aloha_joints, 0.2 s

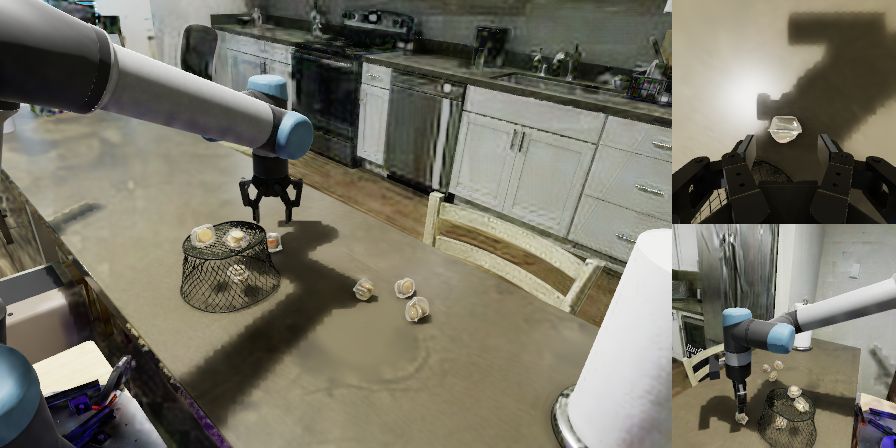R joints -172 -72 96 -115 -90 -41, 566 212 79, 0 -1 -100, 76 -65 1, 56. Camera 44 -527 562, 61 63 -48, 73 -68 4
[-3.004, -1.253, 1.681, -2.000, -1.575, -0.724, 0.66]

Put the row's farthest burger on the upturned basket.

[-3.006, -1.219, 1.731, -2.080, -1.565, -0.716, 0.66]
